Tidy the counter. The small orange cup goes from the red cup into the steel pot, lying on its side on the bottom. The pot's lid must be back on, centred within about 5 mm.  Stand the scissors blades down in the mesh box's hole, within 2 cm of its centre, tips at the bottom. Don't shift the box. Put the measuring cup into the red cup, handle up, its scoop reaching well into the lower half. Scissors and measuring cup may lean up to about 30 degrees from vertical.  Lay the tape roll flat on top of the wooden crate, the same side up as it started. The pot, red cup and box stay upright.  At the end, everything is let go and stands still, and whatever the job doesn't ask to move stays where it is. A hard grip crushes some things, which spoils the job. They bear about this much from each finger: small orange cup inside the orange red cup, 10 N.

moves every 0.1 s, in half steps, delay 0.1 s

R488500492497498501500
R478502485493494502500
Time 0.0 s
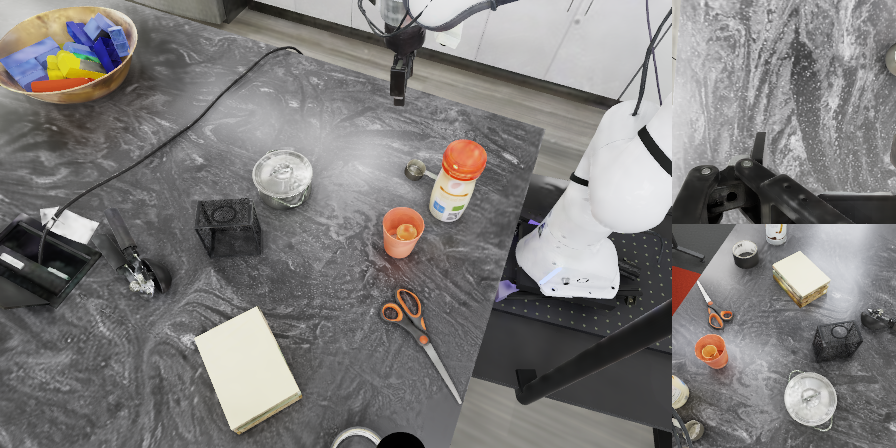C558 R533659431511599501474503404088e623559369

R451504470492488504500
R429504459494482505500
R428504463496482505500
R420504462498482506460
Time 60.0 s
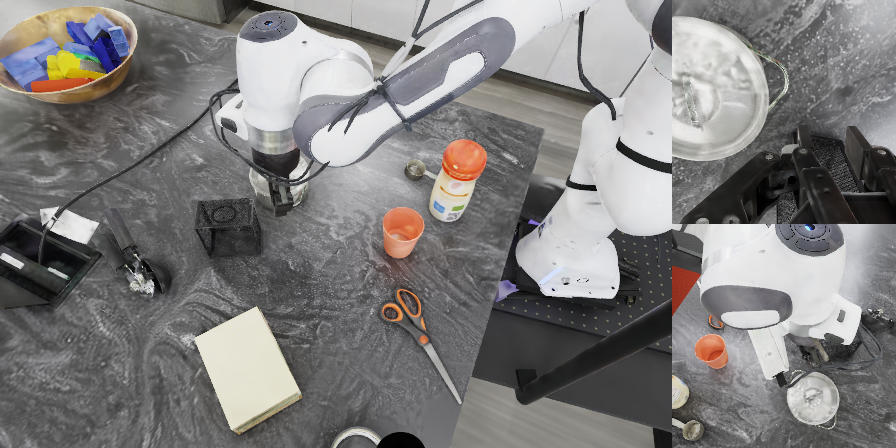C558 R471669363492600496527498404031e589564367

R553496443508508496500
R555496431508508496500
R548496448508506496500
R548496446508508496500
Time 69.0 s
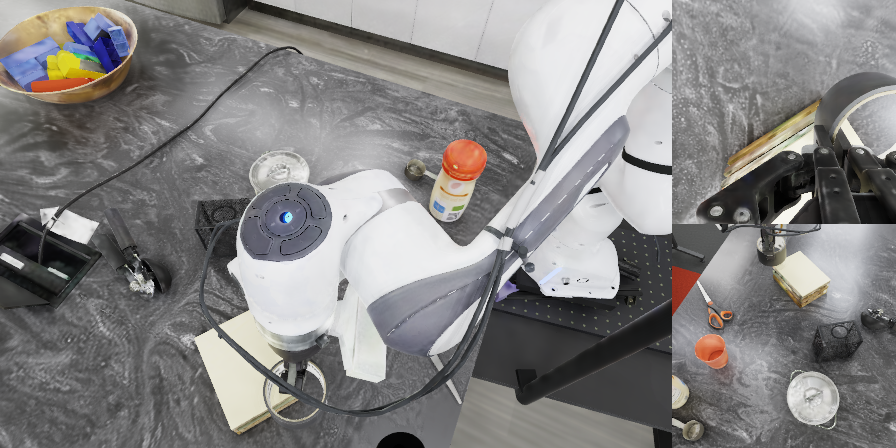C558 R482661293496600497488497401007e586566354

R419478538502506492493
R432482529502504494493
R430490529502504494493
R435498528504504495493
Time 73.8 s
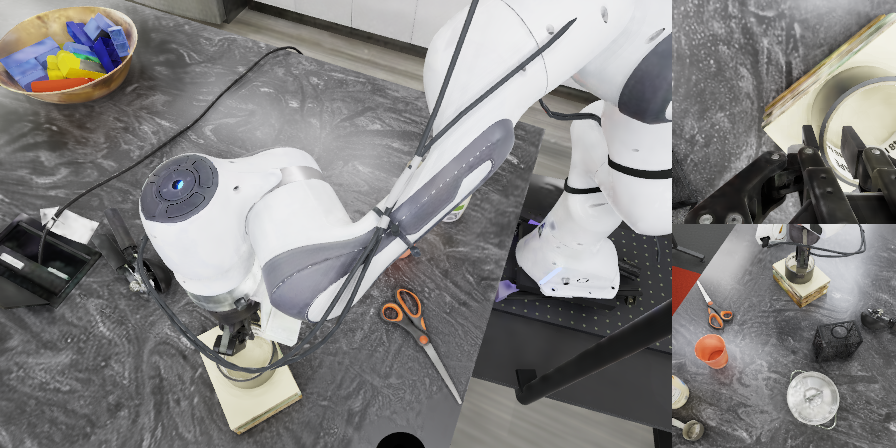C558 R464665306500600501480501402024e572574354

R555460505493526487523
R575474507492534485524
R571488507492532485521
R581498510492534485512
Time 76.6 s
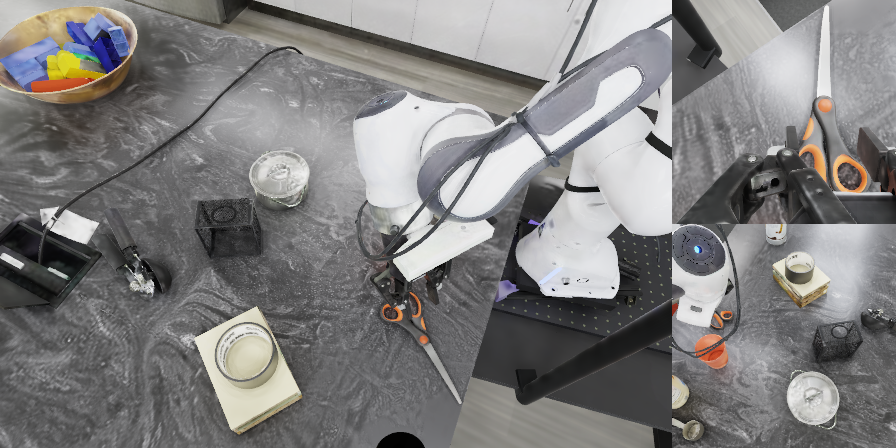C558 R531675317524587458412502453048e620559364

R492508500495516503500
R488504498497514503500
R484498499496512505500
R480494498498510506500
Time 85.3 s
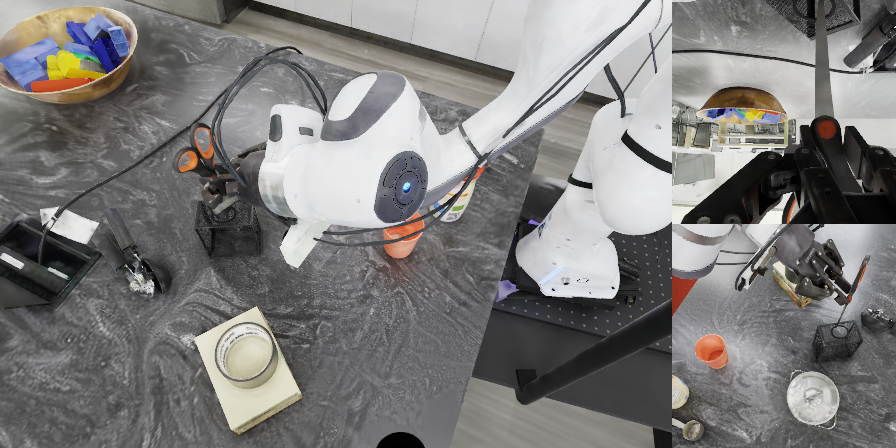C558 R448632354429552548445502416028e600561362

R485462521503504509490
R485462521503504509490
R485464521503504509490
R490470520503504509490
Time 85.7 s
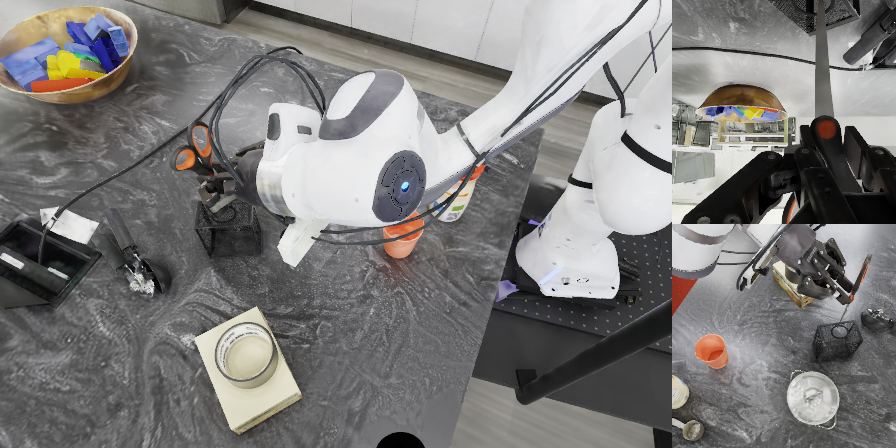C558 R447631355429551548445501417028e600561362

R493480517503504505490
R499490510
R503494505
R503498503
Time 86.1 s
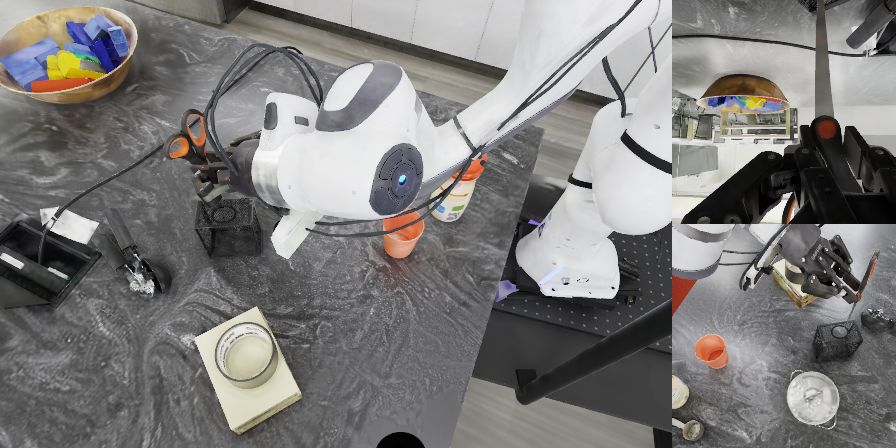C558 R446628357428549549444500417028e600561362

R504500501
hold
hold
R503500497
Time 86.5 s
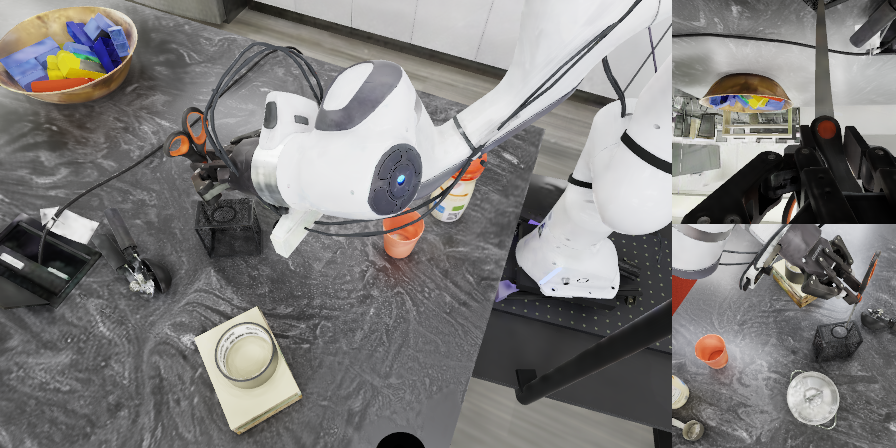C558 R446627357428549550443500417028e600561362

hold
hold
hold
hold
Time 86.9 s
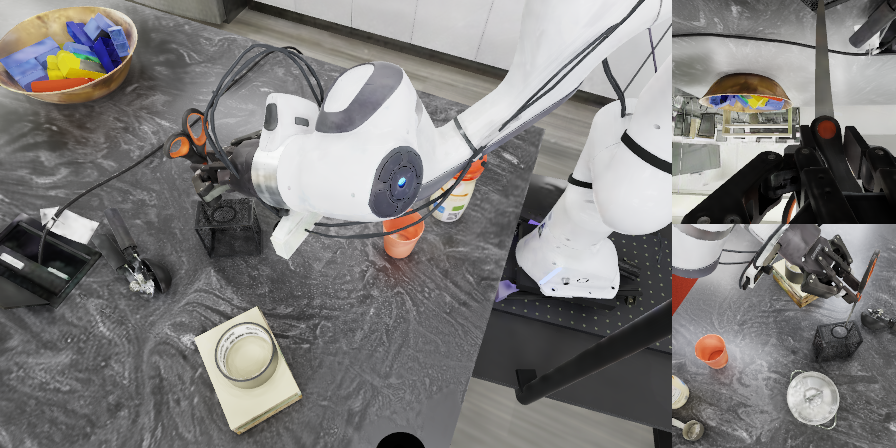C558 R446627357428548550443501418028e600561362

hold
R501504503
R502506501
R502518501497500497490
R504528501495500496490
R504546501493500496490
R504560499490498497490
R503570499490498499490
R501574498489496503490
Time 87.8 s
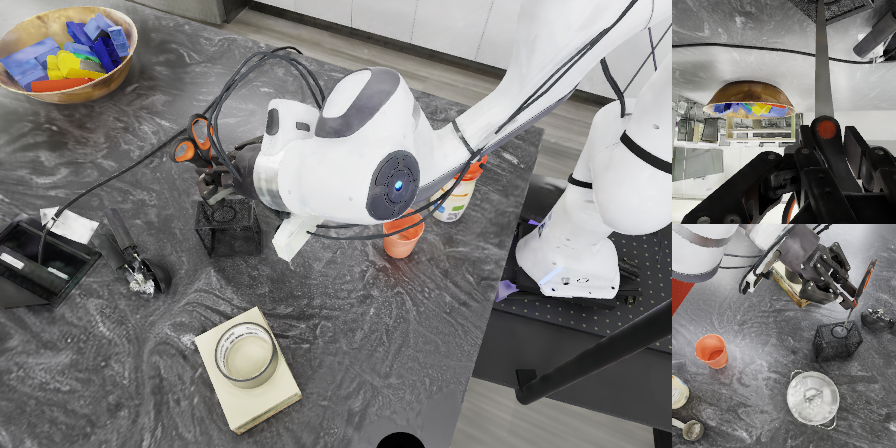C558 R447631358429550550442500418028e599561362

R499576496489496503490
R499576496488494505490
R498574493488494505490
R498574493488494505490
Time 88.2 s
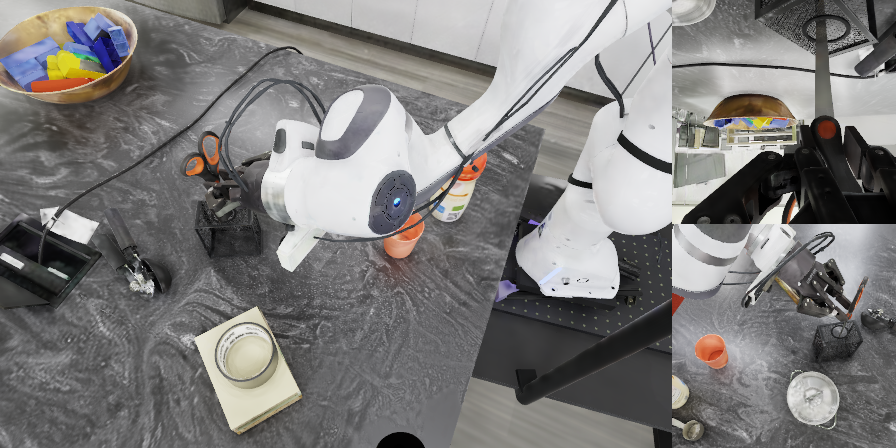C558 R447642359429550549442496419028e595562363

R499556491491496501490
R497552491491496501490
R497546489491494501490
R497540491491494501490
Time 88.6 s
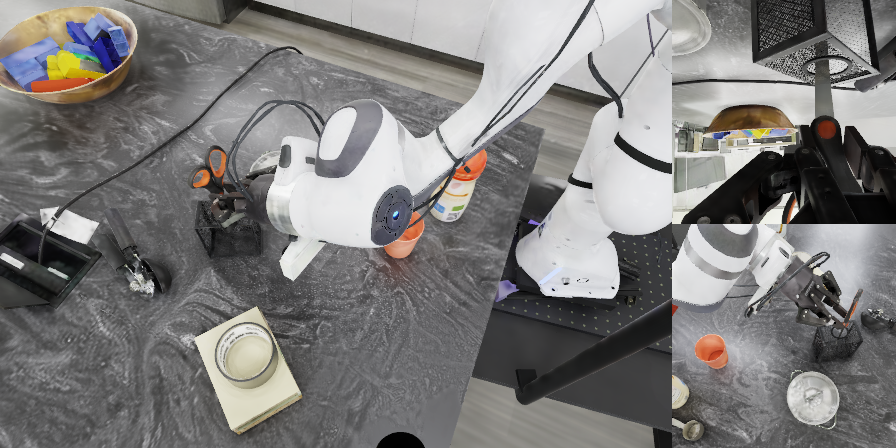C558 R447649359428550547442493419028e592563364

R499540491494494500490
R499536491494496500490
R501534490494496500490
R501530490494496498490
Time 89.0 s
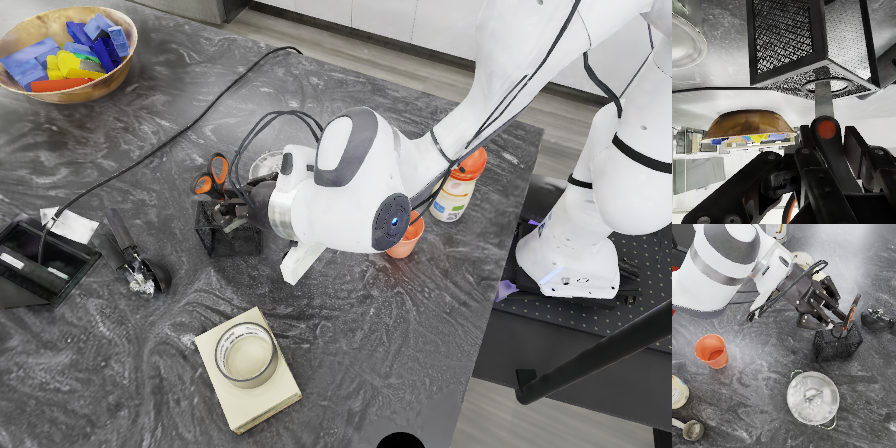C558 R446653359427550547442492419028e590564365

R500528492496496499490
R500528492
R500524494
R502524494
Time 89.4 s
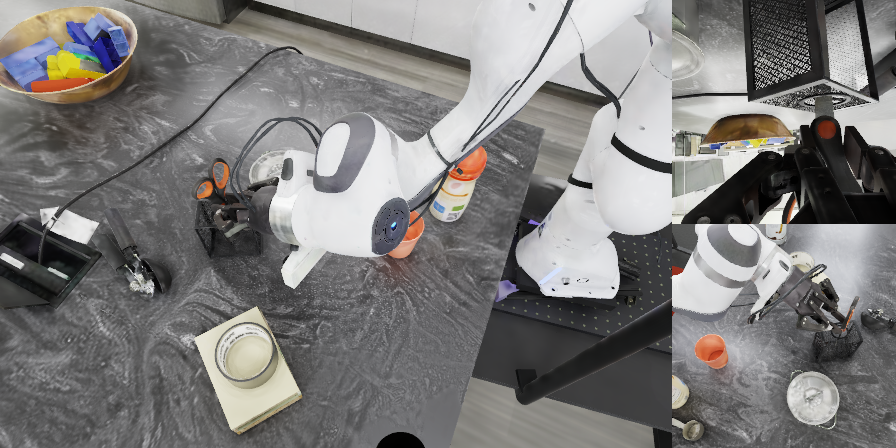C558 R446656358427550546443491418028e589564365

R502522494
R502518494
R501514496
R501512496
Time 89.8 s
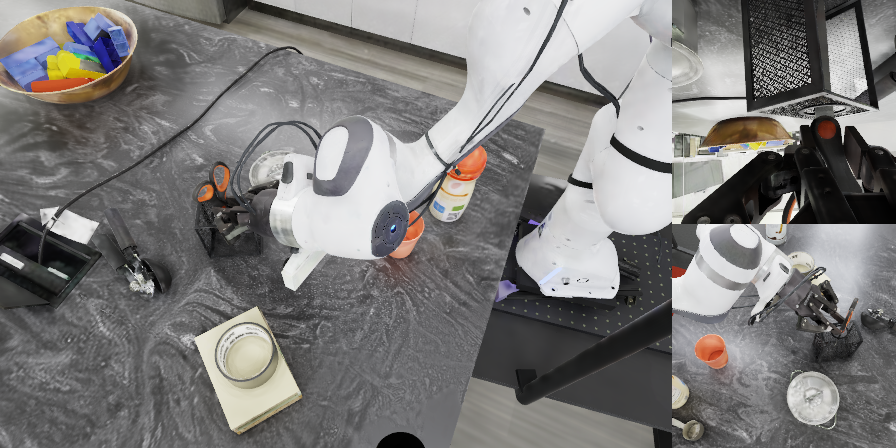C558 R446657358427551546443491418028e588564365

R501510496
R503510497
R503508497
R501506496
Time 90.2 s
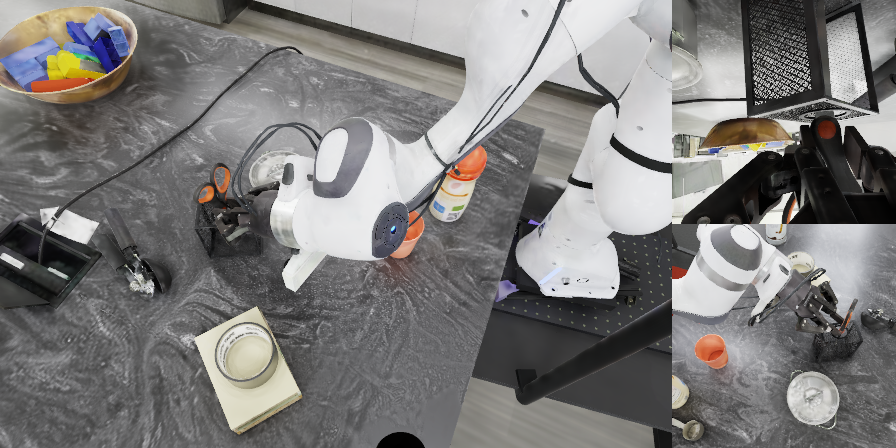C558 R446658358427551545443491418028e587565365

R501502496
hold
hold
hold
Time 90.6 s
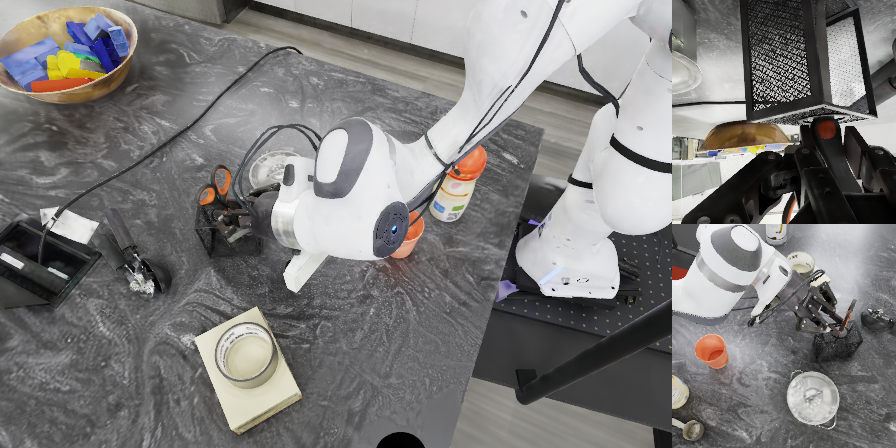C558 R446659358426551545444490418028e587565365

hold
R500498500500500500532
R499498502500500500532
R499498502500500500532
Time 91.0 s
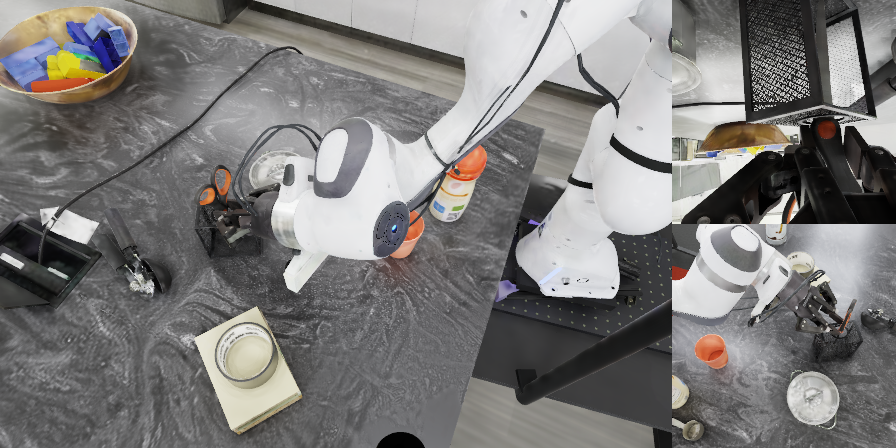C558 R446659357426551544444490418032e587565365

R499498502500500500524
R500498500500500500516
R500498500500500500507
hold
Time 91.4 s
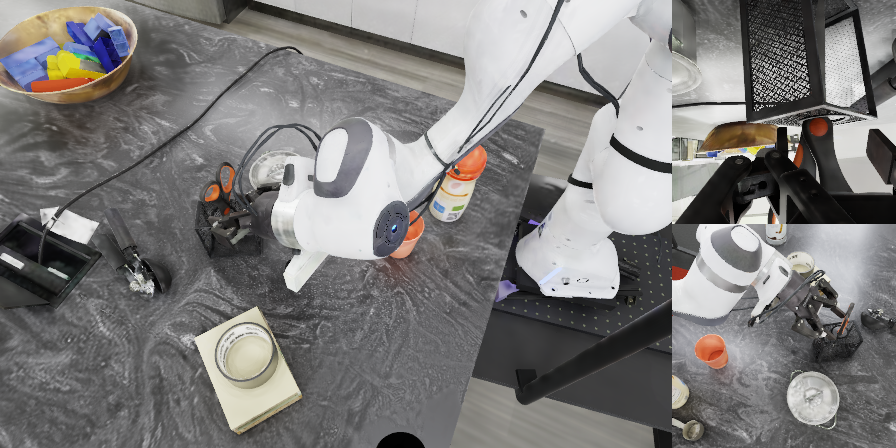C558 R446659358426551544444490418060e587565365

hold
R505496497
R510496495
R523496488
R535496482
R557486472503500497500
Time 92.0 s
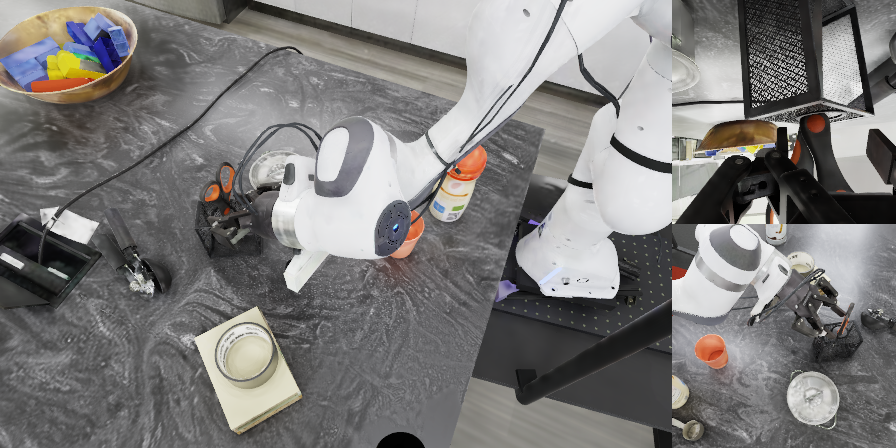C558 R447658357426551544444490418060e588564365

R575476463506502495500
R592464468505506489500
R603454480507512485500
R583464497508512488500
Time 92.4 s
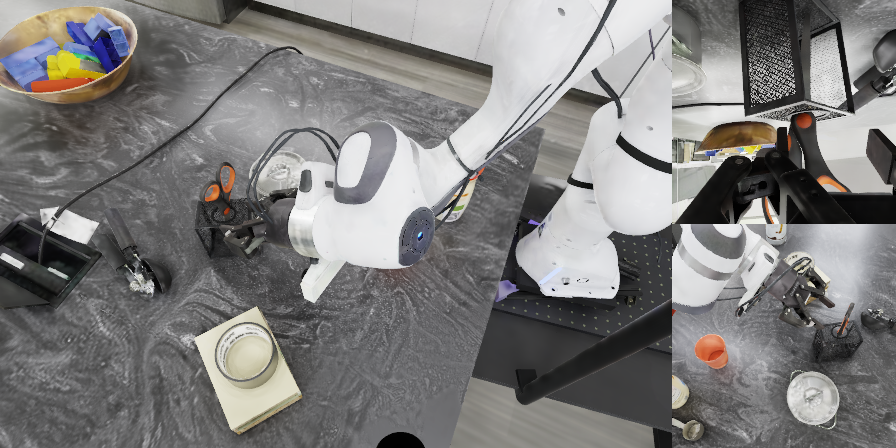C558 R454655351427553543444491417060e595562363

R584472518505518483500
R589484536501526475500
R596496555496534467464
R599500565492538466464
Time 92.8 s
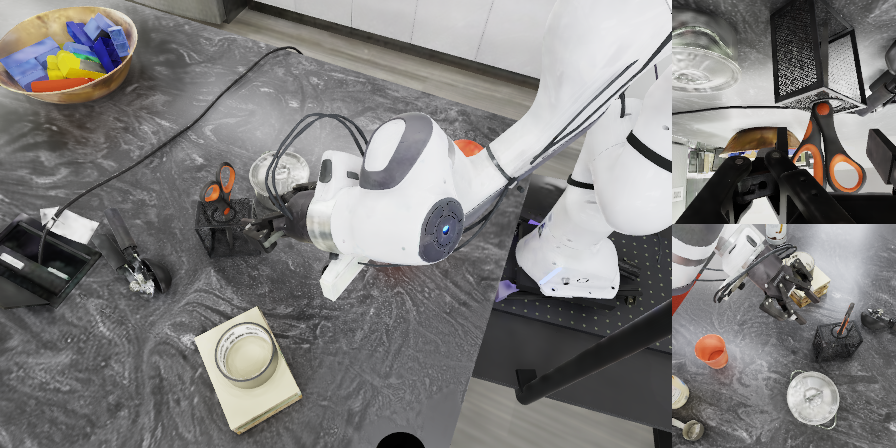C558 R465650352435559548437494423059e606560360

R577504549494528473467
R578510552489528474476
R583514555486532472485
R570514543488526477494
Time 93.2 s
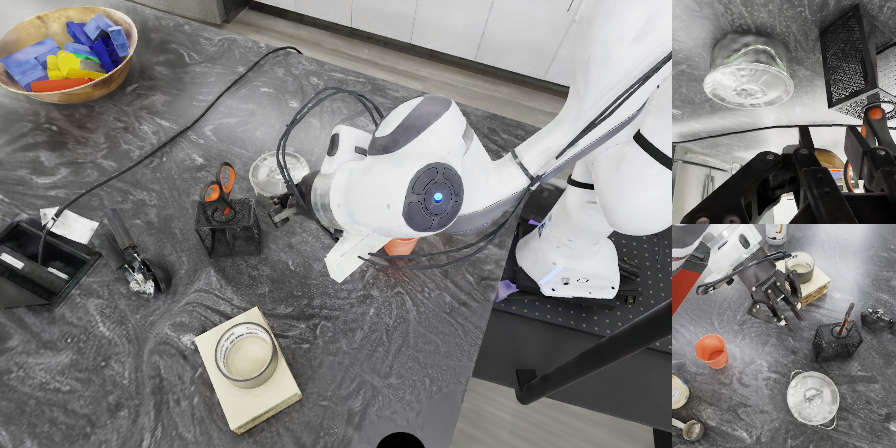C558 R474650359450569552425496434027e612559359

R576512547484528476500
R585516550481532475500
R572514537484526478500
R577514541481528479500
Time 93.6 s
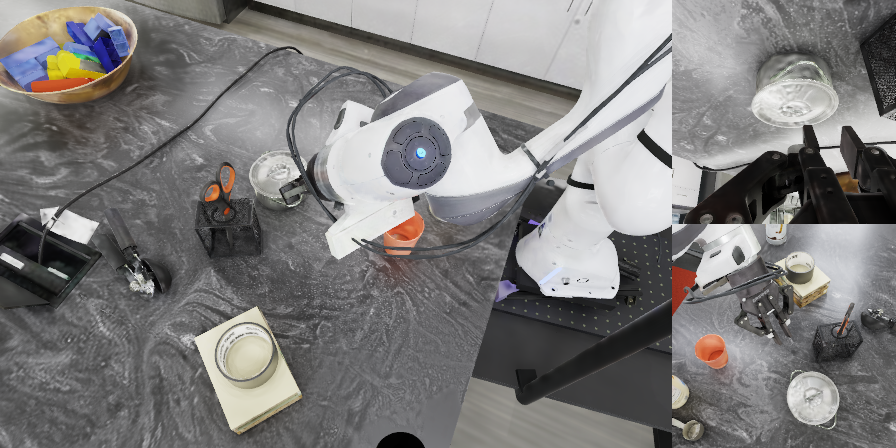C558 R482650366464578551416496446024e616559359

R587518544477530478500
R575516534481524479500
R580516538479526481500
R586518539473530479500
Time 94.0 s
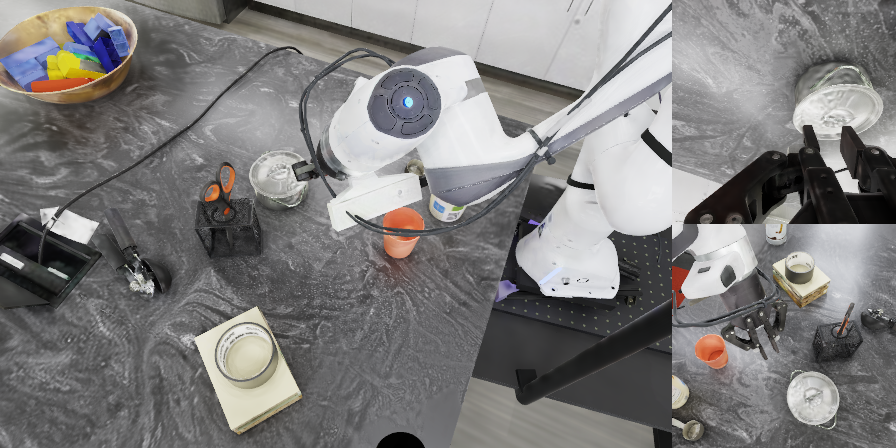C558 R490651373475585547409496459024e620559360

R575518528479522481500
R578518533476524482500
R585520535472530483500
R574520525476522484500
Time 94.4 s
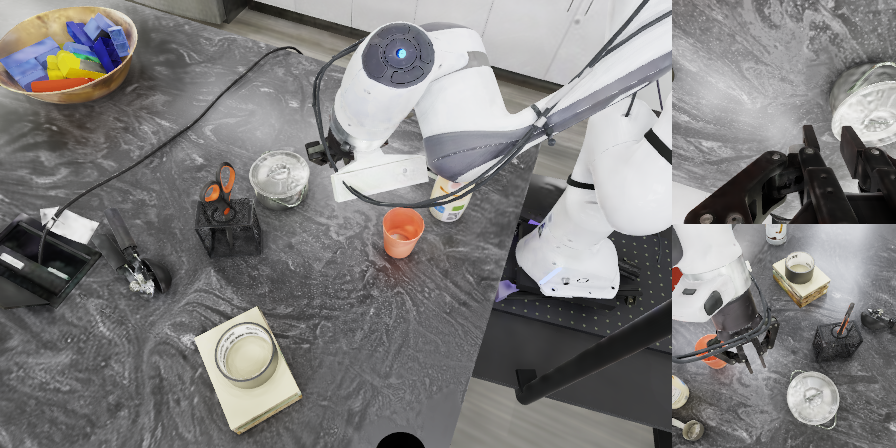C558 R498653380485591539404496473024e624559361

R578520533473524485500
R585522535469528486500
R574520525475522486500
R578520531473526487500
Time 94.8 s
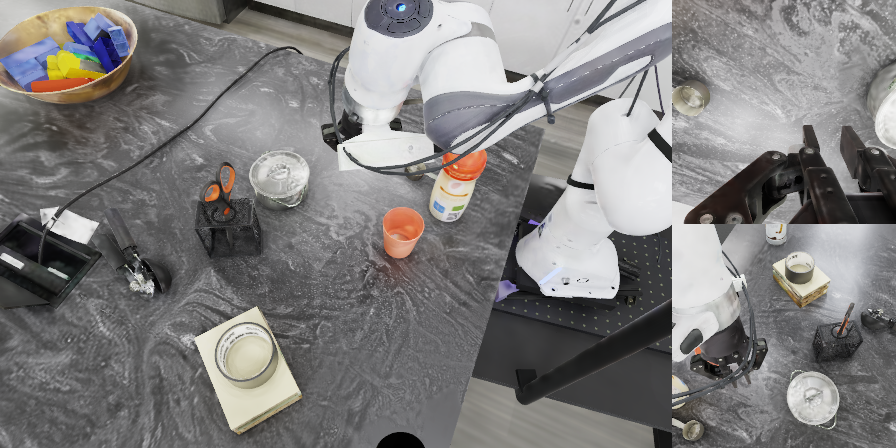C558 R506654386493596528401496487024e628559362

R585524531468528488500
R571522520474522490500
R576524526471524493500
R581526528466528494500
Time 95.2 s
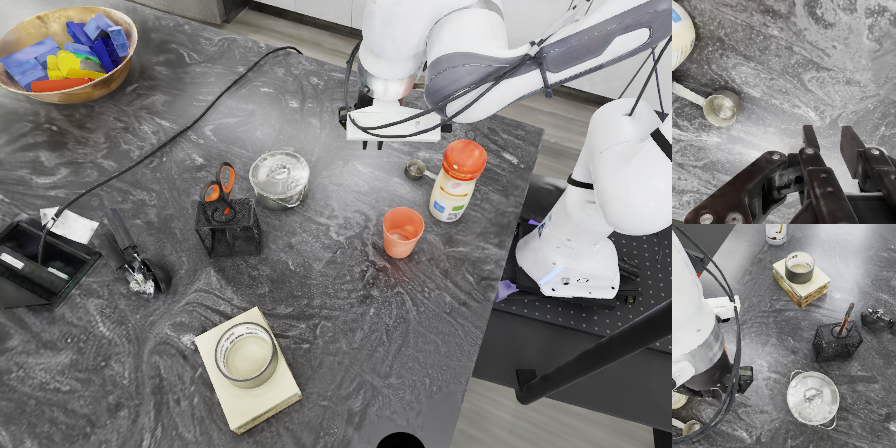C558 R514657393497599517400496502024e631560363

R569522515473522494500
R573526521470524495500
R577532522465528498500
R566528510471520497500
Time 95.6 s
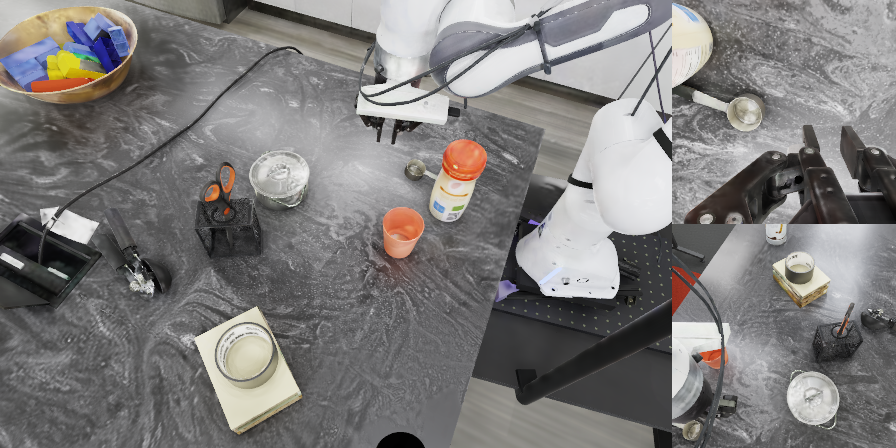C558 R520659398497600506401496515024e635561363

R565532514471520499500
R558532508472520502500
R553534506472520502500
R540526500479514502500
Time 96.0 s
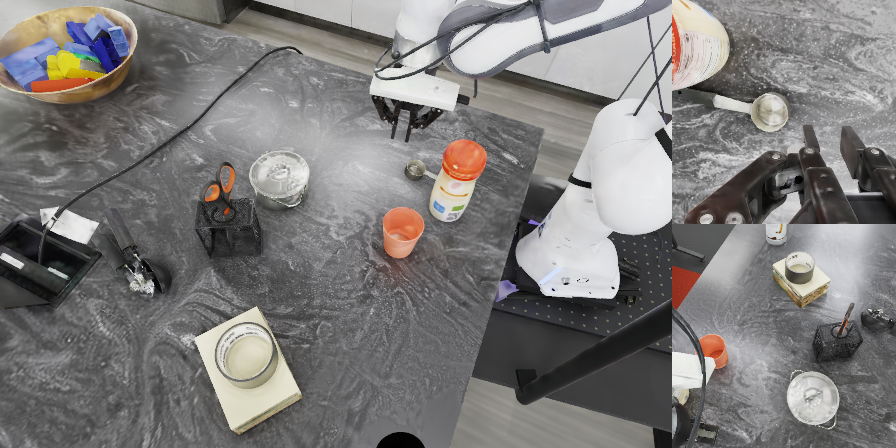C558 R529663404496600493405498530024e638561364

R532524497480512502500
R525524495482510503500
R523524495484510505500
R522524496486508504500
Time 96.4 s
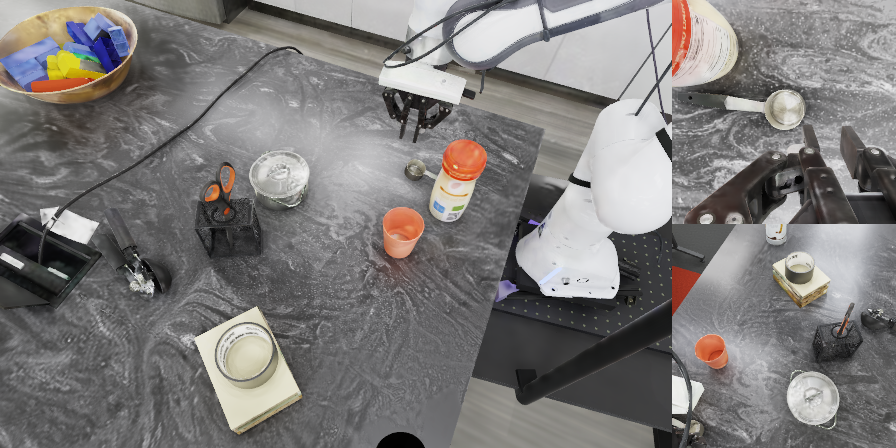C558 R533666406493599485407499537024e640562364

R521520494486508504500
R518516491489504503500
R515514492489504503500
R515516492489504503500
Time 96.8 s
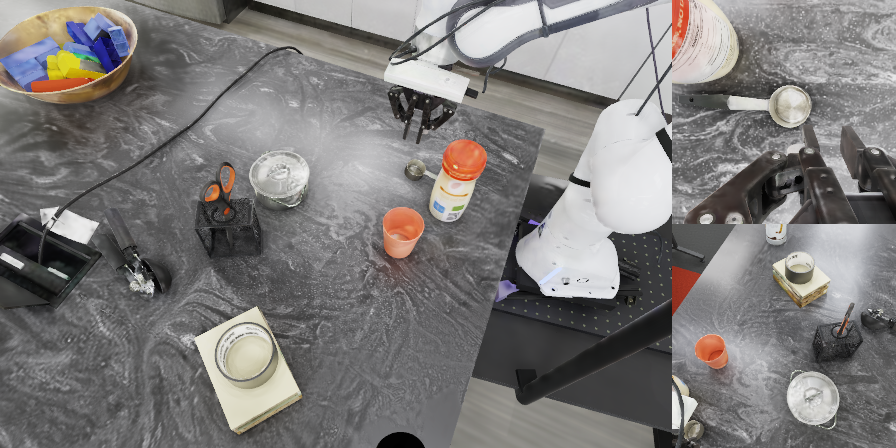C558 R535669408491598482409499542024e641562364

R515518492489506503500
R511514491491504503500
R510510488491500501500
R507508485493498502500
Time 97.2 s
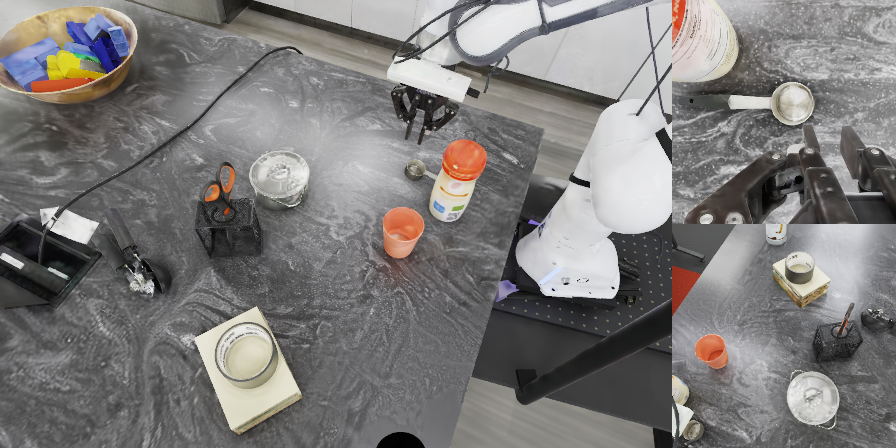C558 R536670409489597480410499544024e641562364

R505506485494498500500
R505506485494498500500
R505506485494498500500
R506504487
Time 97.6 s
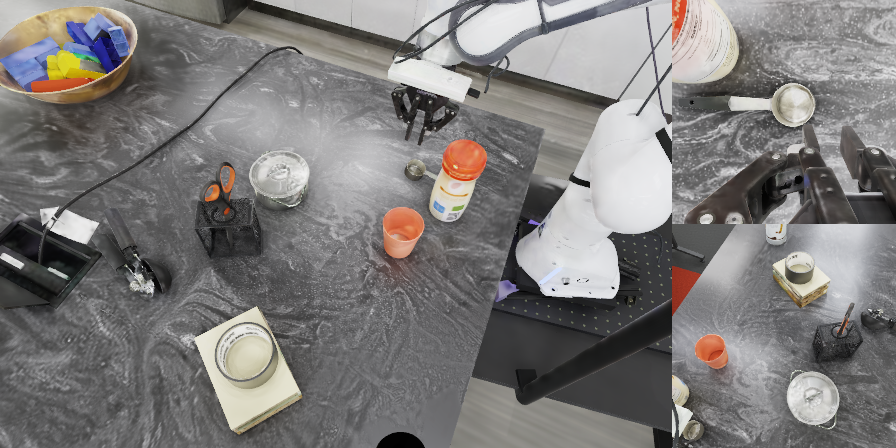C558 R537670408489597479410499544024e641562364

R507502492
R504500495
R503498497
R503498497
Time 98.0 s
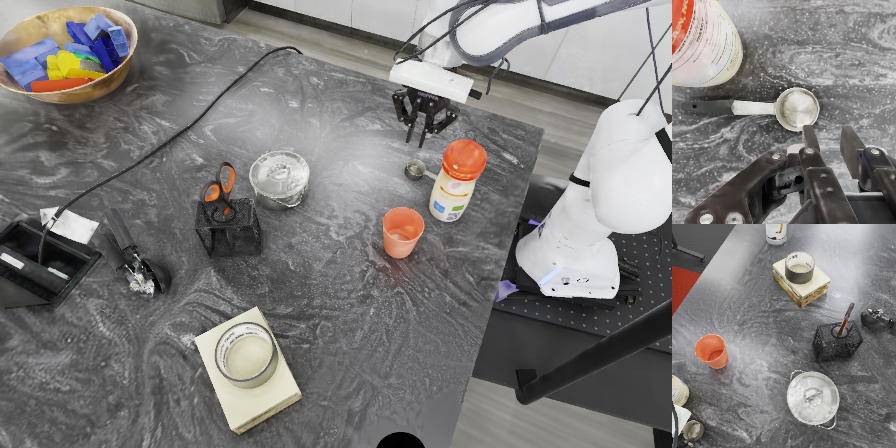C558 R537671407488597477410499544024e641562364

R503498497
R503498497
hold
hold
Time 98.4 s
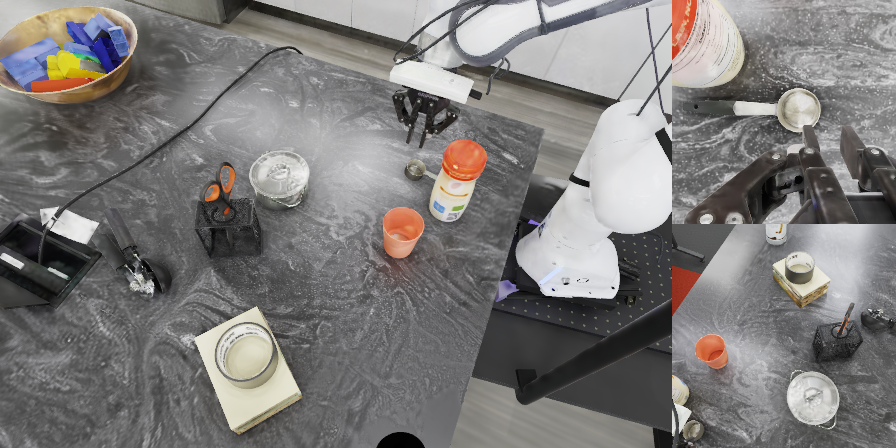C558 R537671407489597477410500544024e641562364

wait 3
R498502499
R498504499
R496510499
R495516496
R491524495
R489532495
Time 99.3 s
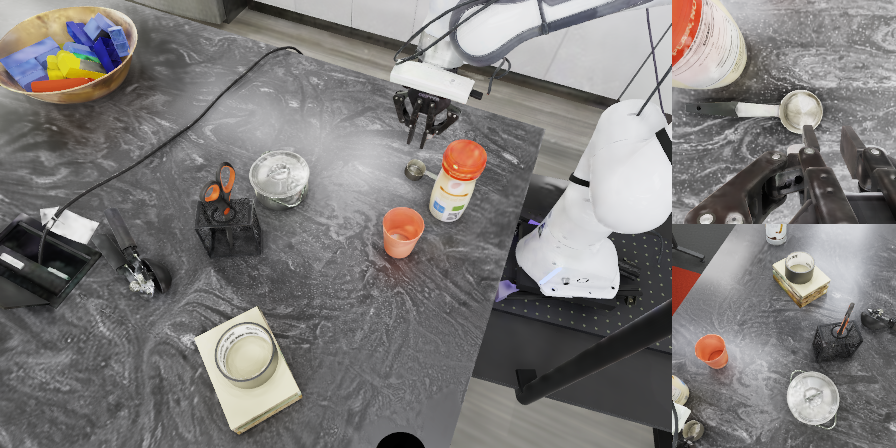C558 R537671406489597477410500544024e641562364

R487540496
R484546497
R482550497
R482548497
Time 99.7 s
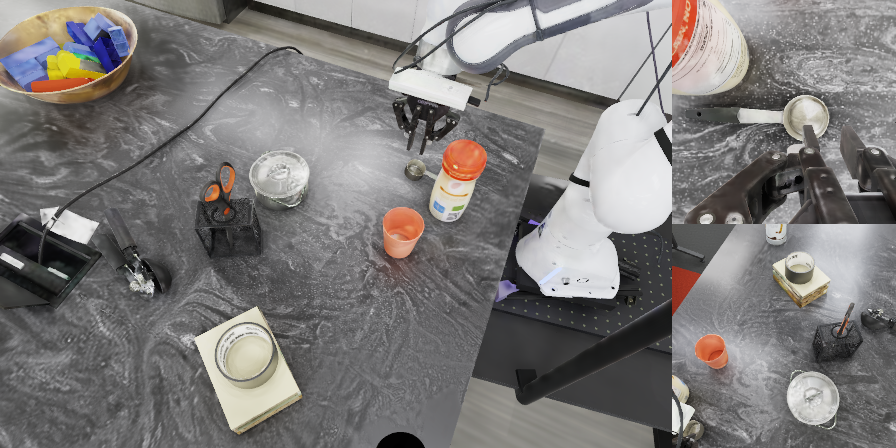C558 R538675405490596476410502544024e639562364

R482540497
R484536497
R484532499
R484532499
